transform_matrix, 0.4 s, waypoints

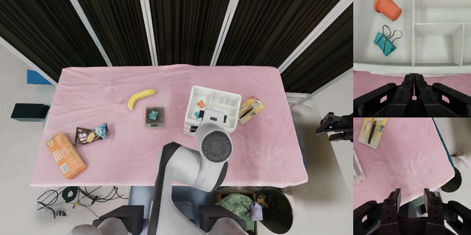R 364 -513 350, 0 0 -100, -47 -88 -1, 35. L 429 -151 180, 40 -9 -91, -23 -97 0, 1. Camera 229 -31 839, 36 0 -93, 0 -100 0
right matrix: 0.881 -0.473 0.003 0.364 -0.473 -0.881 0.005 -0.513 0.000 -0.006 -1.000 0.350; gripper: 0.035
left matrix: 0.888 -0.229 0.399 0.429 -0.210 -0.974 -0.090 -0.151 0.409 -0.004 -0.913 0.180; gripper: 0.001

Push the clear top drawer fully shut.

right matrix: 0.881 -0.473 0.002 0.364 -0.473 -0.881 0.005 -0.513 0.000 -0.005 -1.000 0.350
left matrix: 0.911 -0.234 0.341 0.381 -0.222 -0.972 -0.074 -0.107 0.349 -0.008 -0.937 0.230; gripper: 0.050
